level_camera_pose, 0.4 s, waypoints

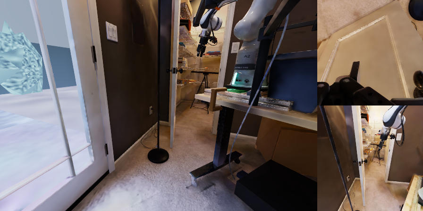R 400 -125 1310, -16 98 15, -62 2 -79, 82. Camera 903, 0 28 96, 100 0 0
R600469578484598515438502421082

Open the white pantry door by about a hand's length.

R576483577449582526454500411076
